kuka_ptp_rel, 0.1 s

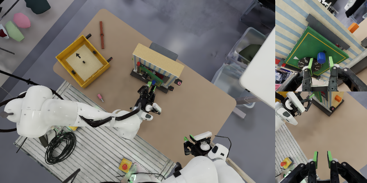R joints -54 -38 28 -132 49 91 -86, 424 -386 307, 20 48 -86, 81 -58 -14, 23. L joints -50 22 -8 -109 101 111 -83, 558 -65 192, 97 17 -16, 0 -70 -71, 36. Camera 361 -111 1267, 11 8 -99, 59 -81 0

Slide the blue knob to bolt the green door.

R: GRIP(22.9)
L: PTP_REL {A1 0.19, A2 0.24, A3 0.12, A4 0.31, A5 0.17, A6 0.28, A7 0.03}
L: GRIP(36.2)
